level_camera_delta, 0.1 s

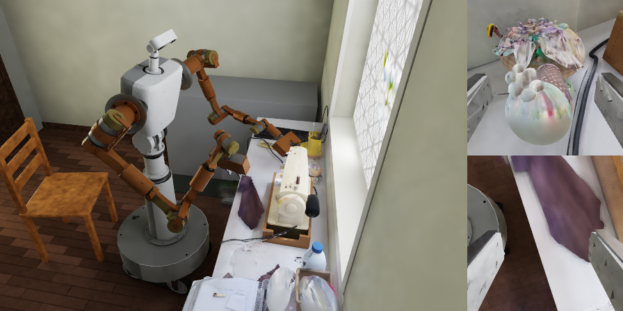R 5 915 1196, 19 91 37, 88 0 -48, 42. L 366 1067 1539, 68 46 -57, -64 0 -76, 50. Camera 1163, 0 56 83, 100 0 0

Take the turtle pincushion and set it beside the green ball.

R500500502500499500499 L484489513500500500503
